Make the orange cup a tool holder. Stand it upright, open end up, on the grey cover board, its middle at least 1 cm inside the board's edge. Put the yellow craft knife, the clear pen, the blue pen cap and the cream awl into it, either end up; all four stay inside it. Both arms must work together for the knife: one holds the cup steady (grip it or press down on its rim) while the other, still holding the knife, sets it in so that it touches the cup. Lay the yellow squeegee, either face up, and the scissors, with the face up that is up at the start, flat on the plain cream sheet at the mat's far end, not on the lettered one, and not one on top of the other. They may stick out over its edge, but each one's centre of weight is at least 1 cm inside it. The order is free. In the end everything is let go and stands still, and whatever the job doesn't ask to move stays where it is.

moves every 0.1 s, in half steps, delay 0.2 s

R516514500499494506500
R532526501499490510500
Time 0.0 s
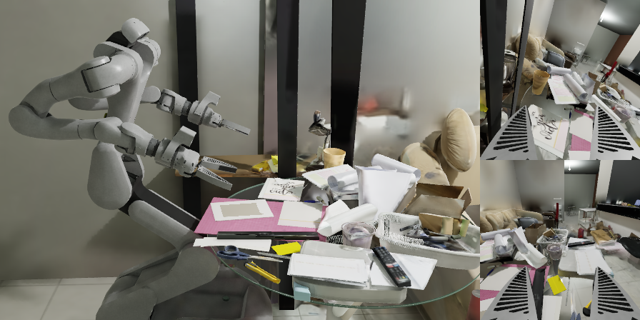C520 R496652629593536491489502401119e337614666 L509655755593536489502466406119e345613757

R561536502497480514485
R579548502496474519485
R601558501494470523480
R610564498495468527488
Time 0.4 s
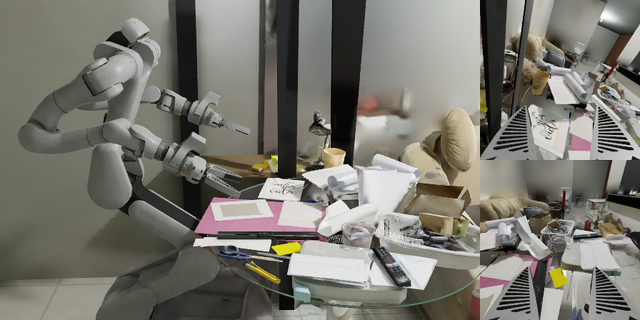C520 R502661629589546499499501400107e349629656 L509655755593536489502466406119e345613757

R608556493493470527484
R599552488491472527490
R578542494493478525490
R559532488492486521500
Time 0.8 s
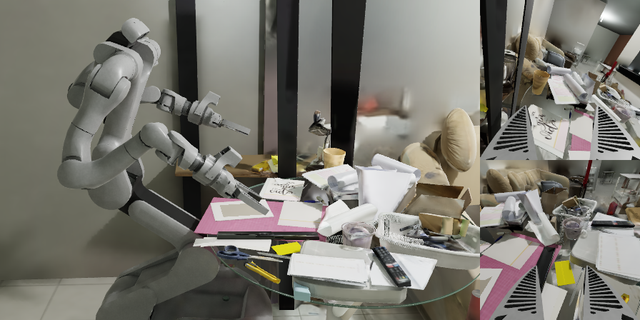C520 R521677630575564516521501402082e383650630 L509655755593536489502466406119e345613757

R544530483490492523495
R538532480487494526500e604422376
R537536474483496532500e629404386
R543534467482496536500e649394406
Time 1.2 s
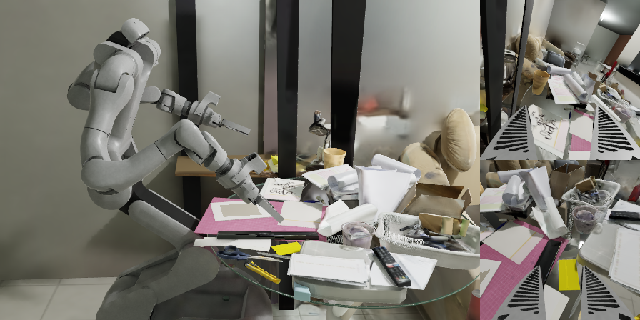C520 R529686633562575523532503405073e406644608 L509655755593536489502466406119e345613757

R546524457478500539500e660388433
R557504446477506533500e659392465
R560494457479506528500e650400492
R559492470481504528500e642404515
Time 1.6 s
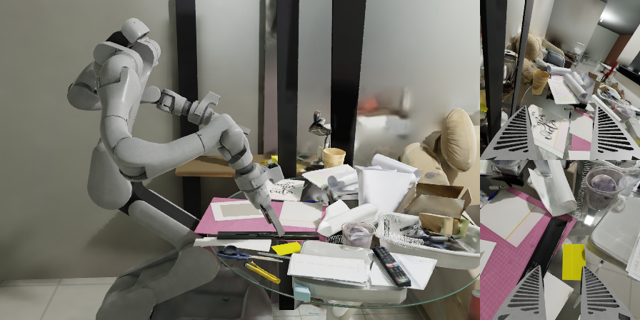C520 R530701634533593516536504407073e434626595 L509655755593536489502466406119e345613757

R560500482486504522500e624422535
R559508490490502517500
R540520500495502509500
R525520505
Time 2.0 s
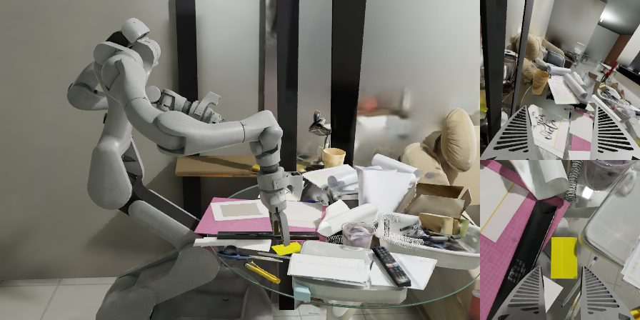C520 R535707630513599506533501406073e455614597 L509655755593536489502466406119e345613757

R506518503e502490496
R498508502e501488492
R514488499
R508492501
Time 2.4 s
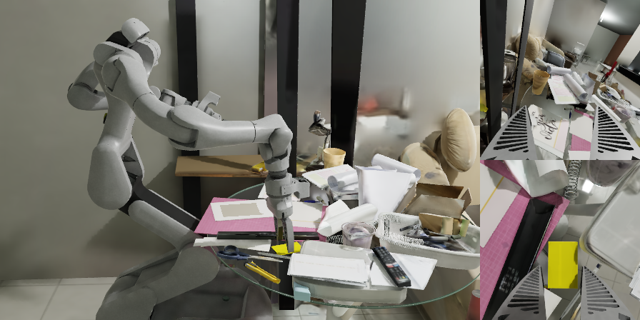C520 R537711630512599505533500406073e460611601 L509655755593536489502466406119e345613757

R506496501
R504496504
R504496502
R504498500
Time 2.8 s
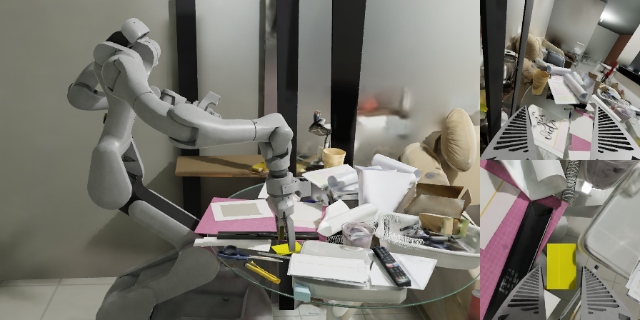C520 R537710630512599505533501406073e460611600 L509655755593536489502466406119e345613757

hold
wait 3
R500504500
R500508500
R498510502
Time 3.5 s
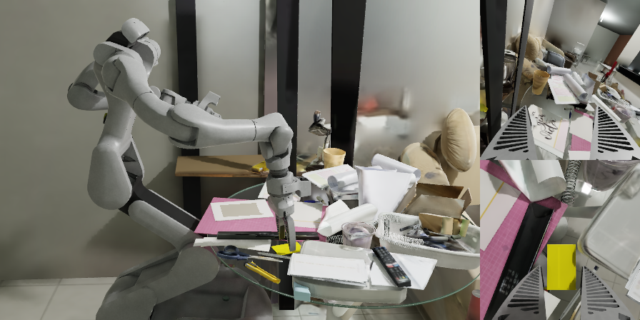C520 R538710631513599505533501406073e460610600 L509655755593536489502466406119e345613757

R496512502e503482490
R494514501e503476488
R510496497
R506498499
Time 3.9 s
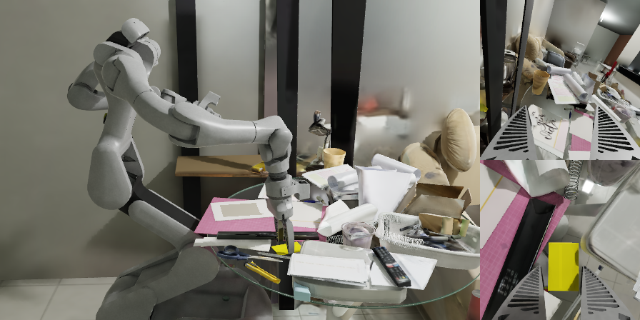C520 R537712631512599505533501406073e460610600 L509655755593536489502466406119e345613757

R494506501
R494508499e501482492
R494510497e503478490
R508496497
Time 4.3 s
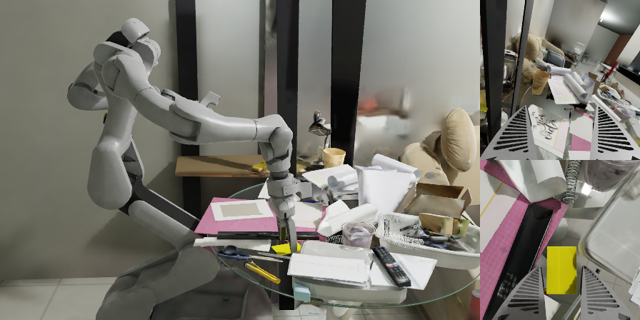C520 R538712631513599505533501406073e461607599 L509655755593536489502466406119e345613757

hold
R494506501
R494508501
R494508501e503484494
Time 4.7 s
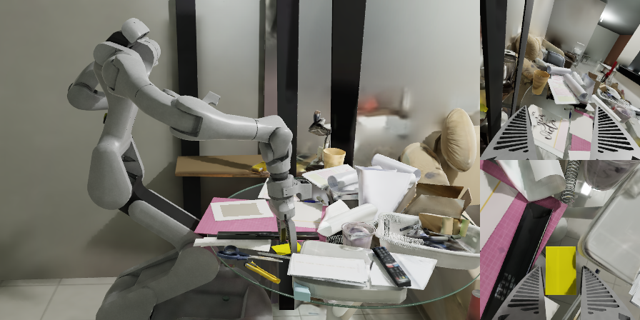C520 R539712631513599505533500406073e462604598 L509655755593536489502466406119e345613757

R494510499e503482494
R500500500
R500500500
R496502498
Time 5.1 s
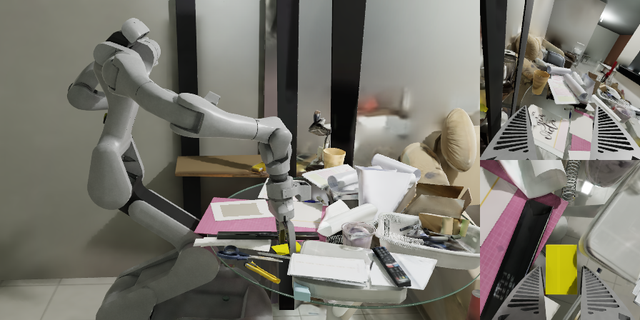C520 R539713631513599505533500406073e462603597 L509655755593536489502466406119e345613757

R496504496
R494504497
R494504497
R494506497
R494506497
R496506496
R496506498
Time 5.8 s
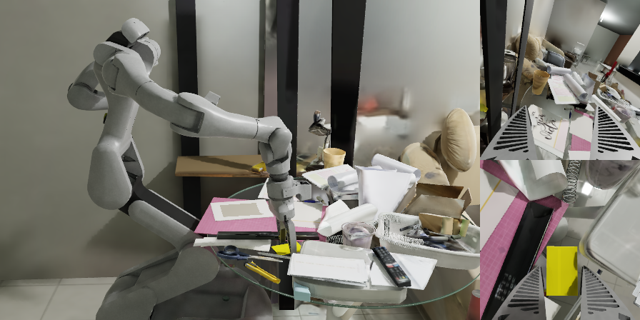C520 R539713631513599505533501406073e462603597 L509655755593536489502466406119e345613757

R498506498
R498506498
R496506498e504488498
R496506500e504486496
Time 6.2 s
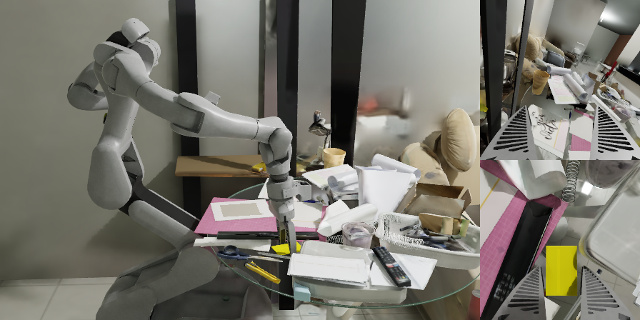C520 R538714631513599505533501406073e462603597 L509655755593536489502466406119e345613757

R500500500
R500500500
R494504499
R494504499
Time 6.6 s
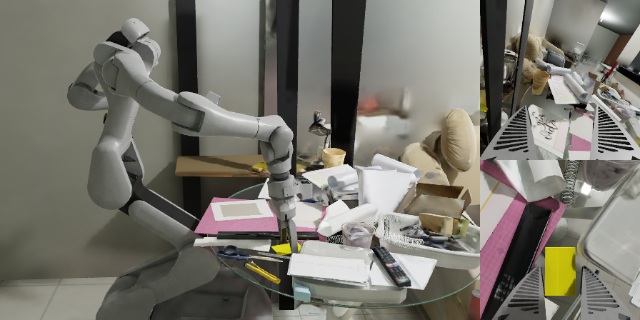C520 R539712631513599505533500405073e462602598 L509655755593536489502466406119e345613757

R494504501
R494504503
R494504501500500500460
R494504501500500500460
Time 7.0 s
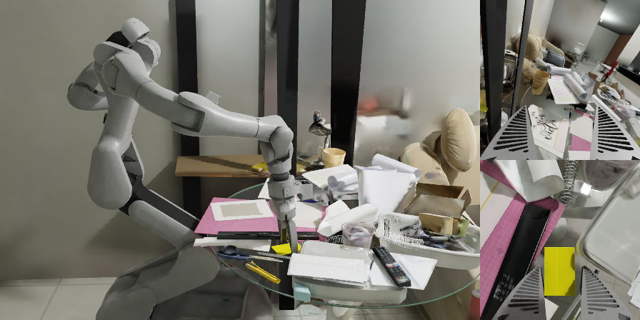C520 R539712630513599505532500405073e462602598 L509655755593536489502466406119e345613757

R498502500500500500460
R500502502500500500471
R500502502500500500481
hold
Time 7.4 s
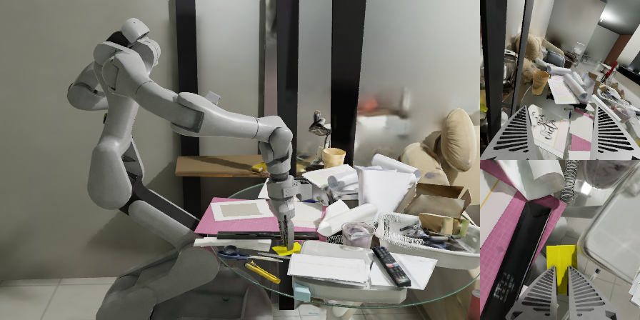C520 R539713630513599505533500405010e462602597 L509655755593536489502466406119e345613757

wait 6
R500494500
R500490500
R498486500500498500520
R498484500500496500520
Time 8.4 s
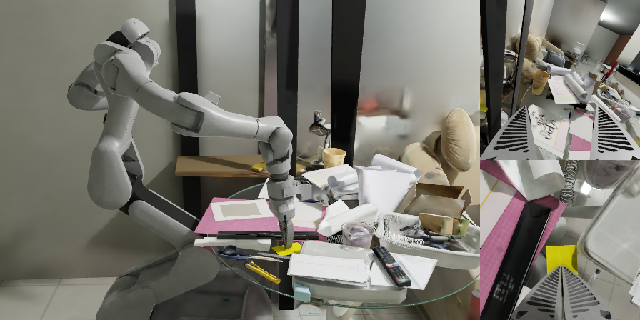C520 R539713630513599505532500405000e462602597 L509655755593536489502466406119e345613757

R502486498500494500540
R502490496500494500540e506474495
R500494496500496500539e506478495
R510486503502500498522
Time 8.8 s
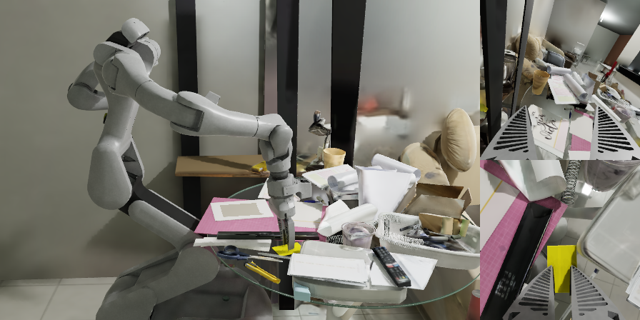C520 R537712629512599504535500406047e462601597 L509655755593536489502466406119e345613757

R504492504502500500509
R502494502
R504496500
R502498500
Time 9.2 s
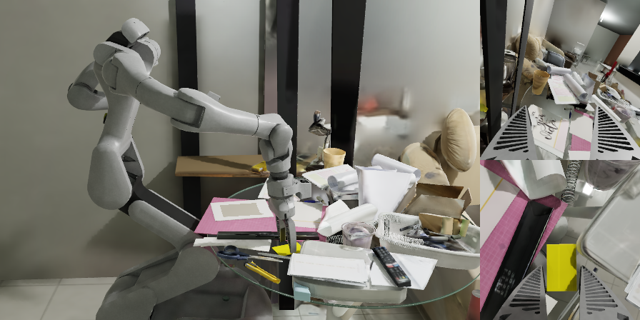C520 R538711630513599505535501406067e462599596 L509655755593536489502466406119e345613757

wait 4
R498506500
R496510500
R496514498
R496514498
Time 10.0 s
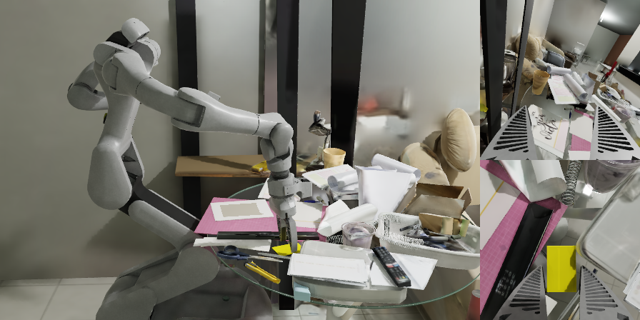C520 R539711630513599505535501407068e463599596 L509655755593536489502466406119e345613757

R494512501
R496508500e502494500
R496508500e502492500
R505498506
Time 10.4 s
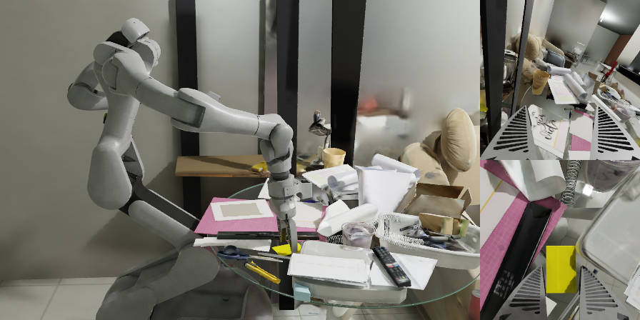C520 R538712629513599505536500407068e463599596 L509655755593536489502466406119e345613757

R504498504
hold
hold
hold
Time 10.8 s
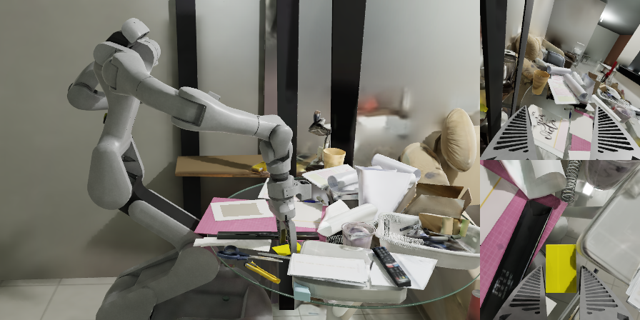C520 R539712629513599505536500407068e463599596 L509655755593536489502466406119e345613757

hold
hold
hold
R498504502500498500500
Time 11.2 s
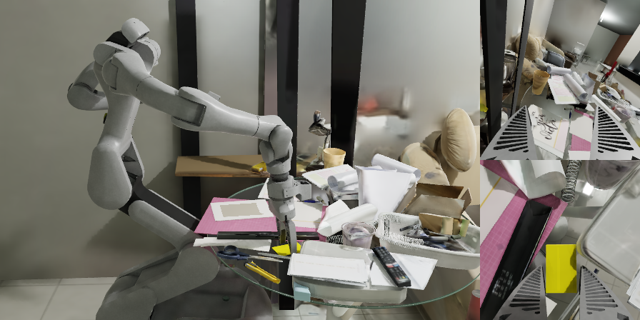C520 R538713629513599505536501407068e463599596 L509655755593536489502466406119e345613757

R498510502
R500512500
R498510498
R496508496
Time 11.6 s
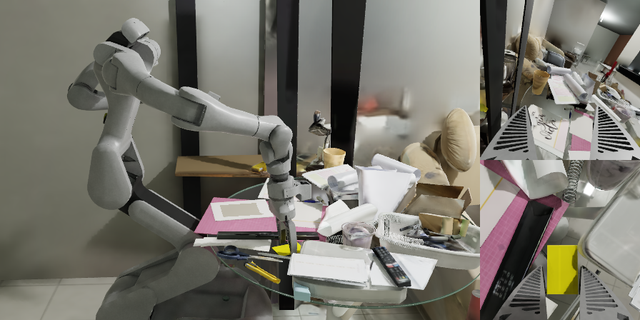C520 R539713630513599506536501407068e463599596 L509655755593536489502466406119e345613757

R496506496
R496506496
R496506496
R496506496
R496504496
R498502498
hold
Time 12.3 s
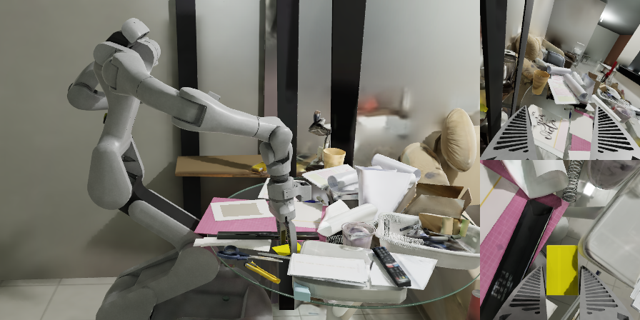C520 R539714630513599506536501407068e463599597 L509655755593536489502466406119e345613757

R498502498498500500460
R498502498498500500460
R500500500500500500460
R500500500500500500460
R500502500500500500460
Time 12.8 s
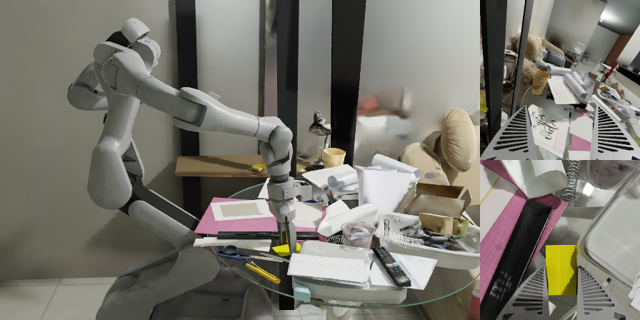C520 R539714630513599505536500407056e463599597 L509655755593536489502466406119e345613757

hold
R500480500
R500460500
R505438526
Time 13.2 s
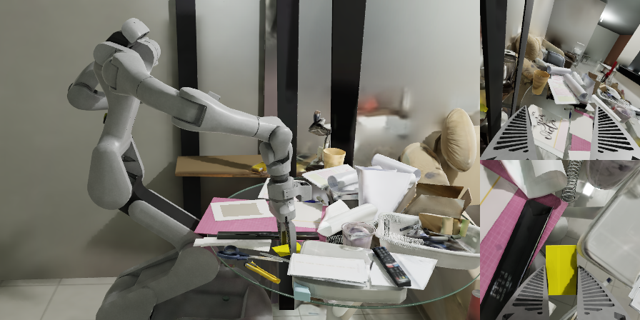C520 R539713630513599505536500407056e463598596 L509655755593536489502466406119e345613757

R514428553502498496490
R518454593502496496490
R519482621502496496490
R520494637503496494490
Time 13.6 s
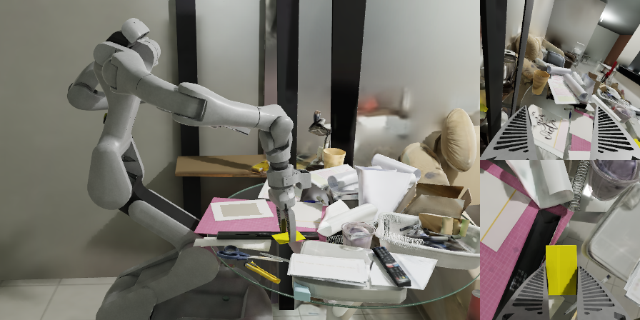C520 R539704636513599505536500407056e465596597 L509655755593536489502466406119e345613757

R518500635504496496490
R516502635502496496490
R516500637502496496490
R515500639504496496490
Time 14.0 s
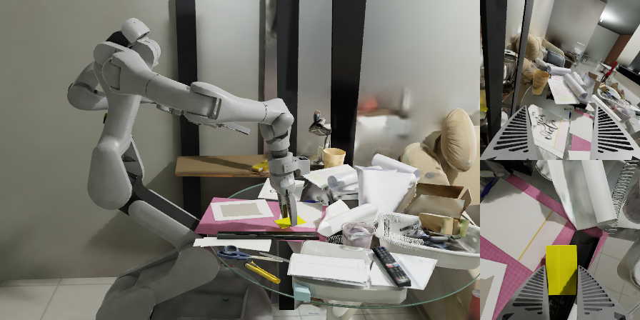C520 R542703661516598507538500407056e472598608 L509655755593536489502466406119e345613757

R515500639504496496490
R514502631
R512502629504496498490
R508518594
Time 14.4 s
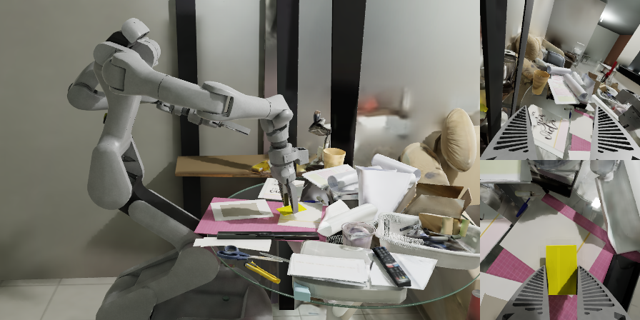C520 R546704687519598508540500408056e478601624 L509655755593536489502466406119e345613757

R502536558
R501538524
R495530511
R498514502500500498516
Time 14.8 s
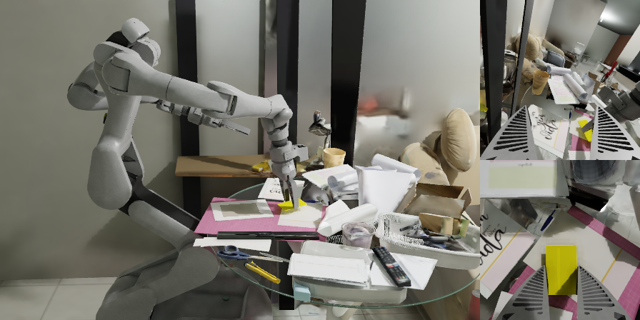C520 R548709703520598510541501409055e480603638 L509655755593536489502466406119e345613757

R498506500500500498516
R498502498500500500515
R500500498500500500505
hold
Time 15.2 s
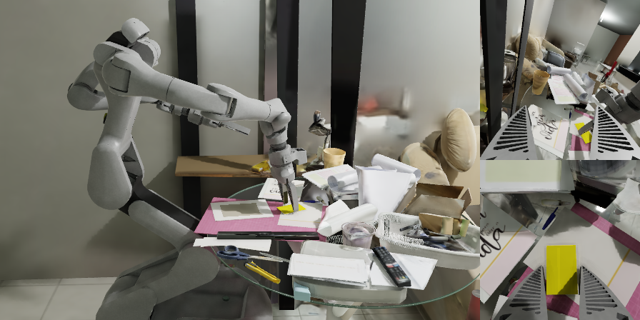C520 R547711704520597510541501409067e480605639 L509655755593536489502466406119e345613757

hold
hold
hold
hold
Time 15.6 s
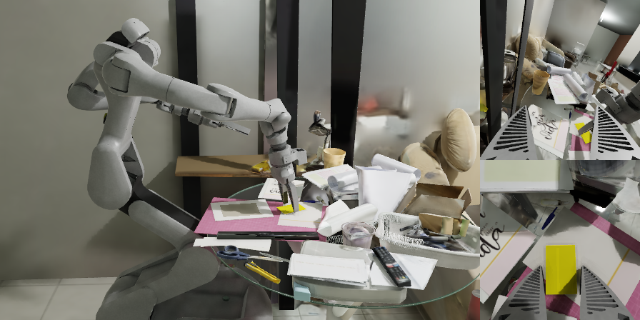C520 R547711704520597510541501409070e480605638 L509655755593536489502466406119e345613757

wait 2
R498480498
R496462496
R486442477500506500500
R477432454500510502500
R469452419500518502500
R463476393500526502500
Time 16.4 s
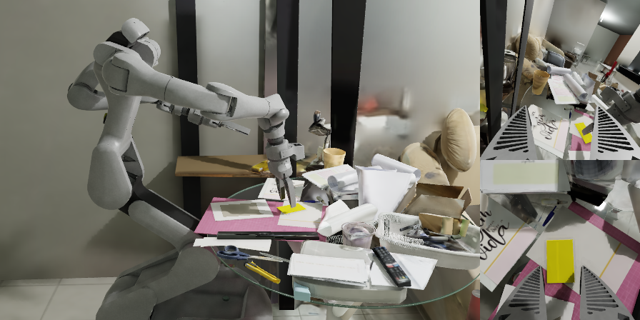C520 R544704700519598509539501408070e479603632 L509655755593536489502466406119e345613757

R453490382500528502500e459472382
R447494383500528504500e452466388
R457484382500530502500
R455488380500530502500
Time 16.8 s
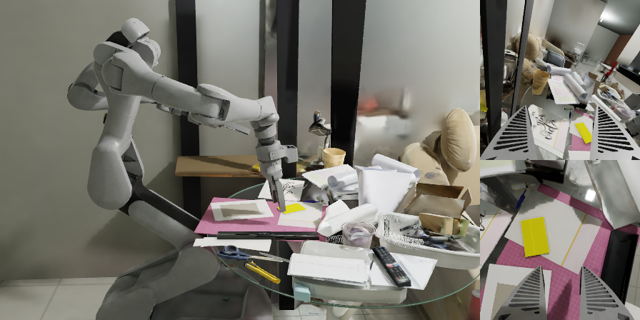C520 R534701680518598505524501403070e473600611 L509655755593536489502466406119e345613757

R449494381500528502500
R447494381498528504500e427464421
R449490381498530504500e424462430
R460480386500530500500
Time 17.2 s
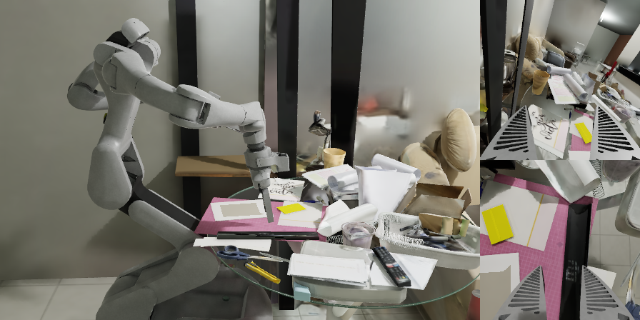C520 R520701654515599500502500400070e458595591 L509655755593536489502466406119e345613757

R454488386500530502500
R450492385500528502500
R456502404500520502500
R456518422500512500500
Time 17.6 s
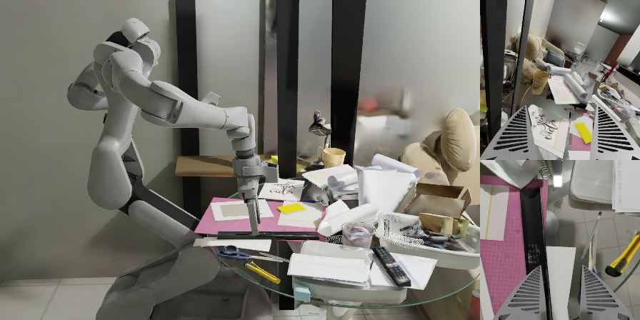C520 R512699634514599498485500401070e444591581 L509655755593536489502466406119e345613757

R465522451
R469522471e469488491
R483512490e490486497
R518488498
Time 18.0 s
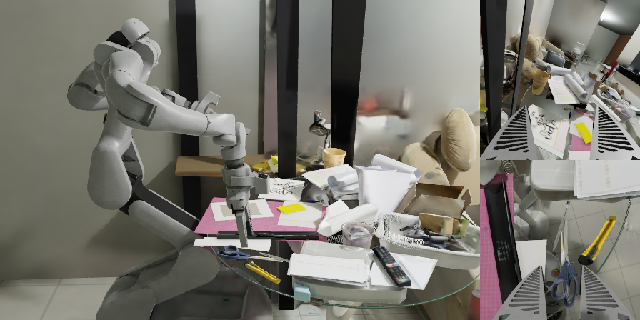C520 R501704619511599496478499402070e430590576 L509655755593536489502466406119e345613757

R514492501
R506496501
R504496502
R504498502
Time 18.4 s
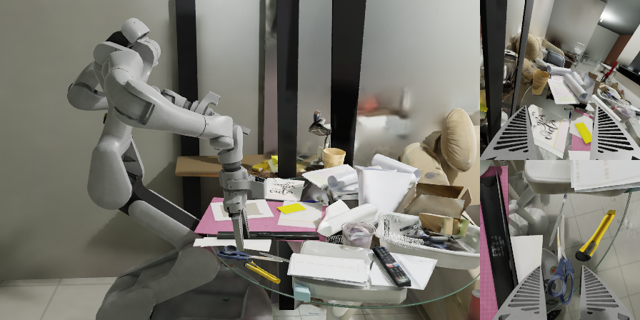C520 R503703619513599496478499403070e429589576 L509655755593536489502466406119e345613757

hold
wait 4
R494514501502504500500
R490526501
R486524499
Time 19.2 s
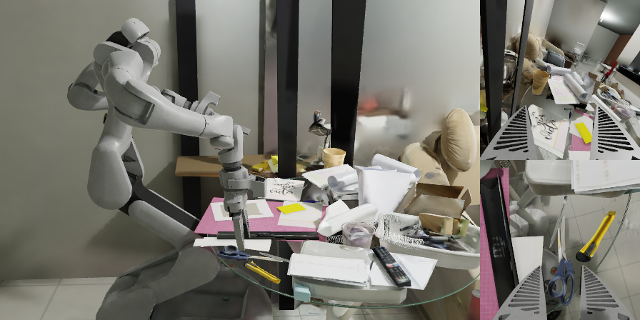C520 R503703619514599497477500403070e429589576 L509655755593536489502466406119e345613757

R488522499500502502500
R494524499e512492501
R494524499e514488503
R520504496
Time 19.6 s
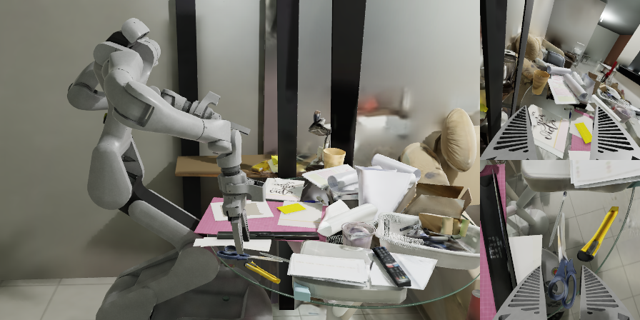C520 R499710620512599498475501403070e429590576 L509655755593536489502466406119e345613757

R512504497
R502510498
R500514498
R496516496e514488503
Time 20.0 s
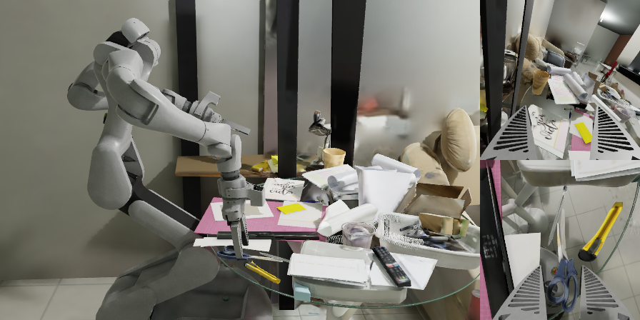C520 R502710619514599497475501403070e431588576 L509655755593536489502466406119e345613757

R494514497e514482503
R518494498500502498460
R512494499500502498460
R504498498500500500460
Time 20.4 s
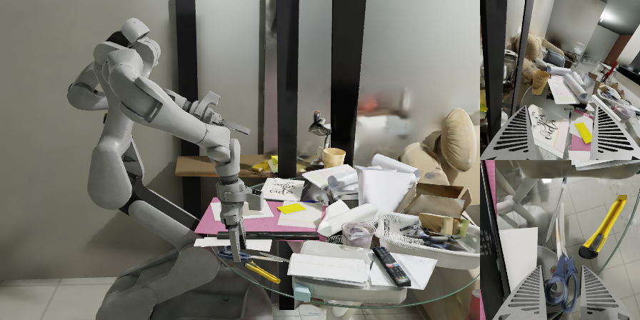C520 R501713619513599497475501403061e432587576 L509655755593536489502466406119e345613757

R500500498500500500460
R498500498500500500460
hold
hold
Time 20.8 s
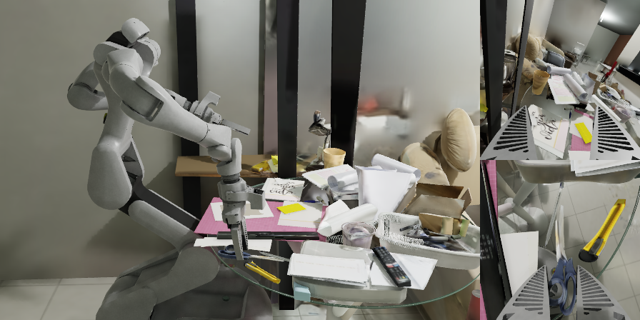C520 R502712619513599497475501403053e433586576 L509655755593536489502466406119e345613757

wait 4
R500480502
R500462502
R509438511500498500490
R520420520500494500490
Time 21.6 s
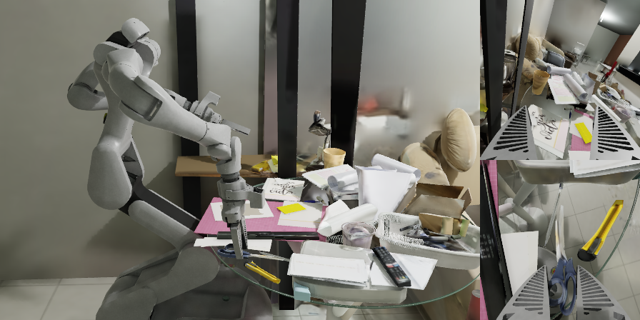C520 R501710619513599497475501403053e433585576 L509655755593536489502466406119e345613757

R548442555500478498490e560458514
R569474585500466496490e602458531
R581490598500462496490
R577498602500460498490
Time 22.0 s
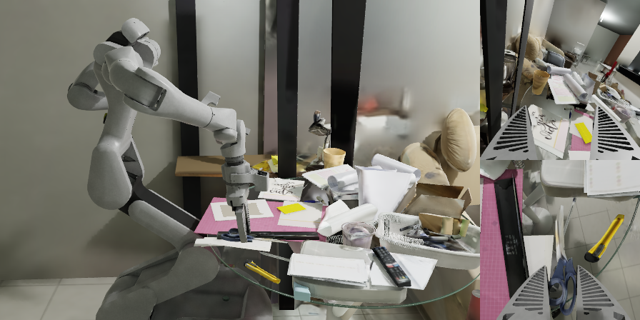C520 R506700627513599499485501401053e438581578 L509655755593536489502466406119e345613757

R567508604500460500490
R567510604500460500490
R569510603500460500490
R567508605500460500490
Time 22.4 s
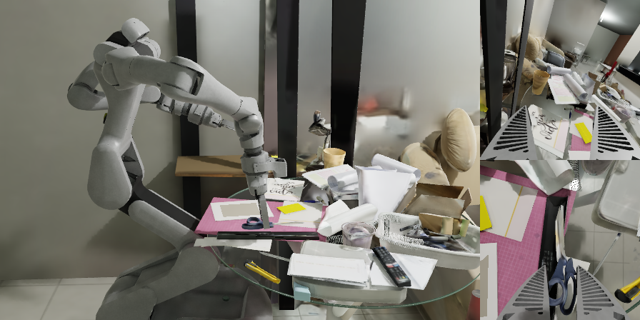C520 R524698649516599504516501401053e462577592 L509655755593536489502466406119e345613757

R567508605500460500490
R568510607500460500490e563536606
R559516600500464500490e549546605
R544530590500470502490
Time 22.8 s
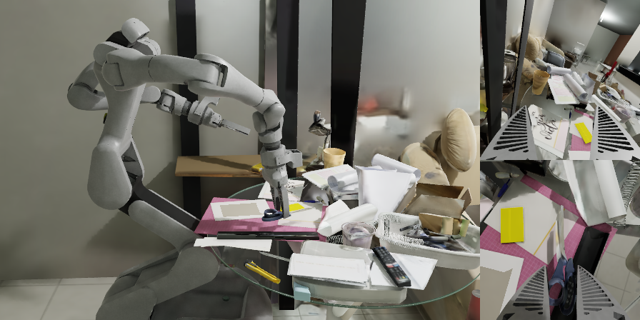C520 R538699667516599507540501408053e476579608 L509655755593536489502466406119e345613757

R522546558500482502490
R507556531500492502490
R497550512
R497536506
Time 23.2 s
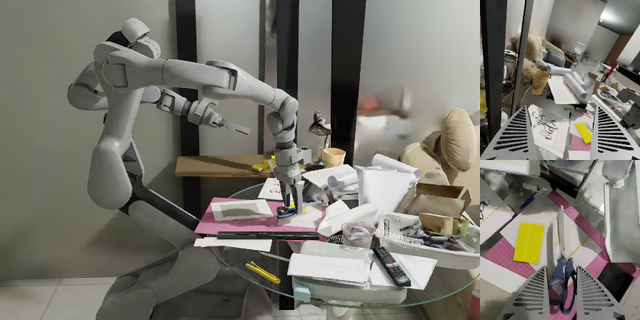C520 R547704680514599510556500417053e482586624 L509655755593536489502466406119e345613757

R499518506502502500515
R498508504502502500515
R498504502500502500514
R496504504
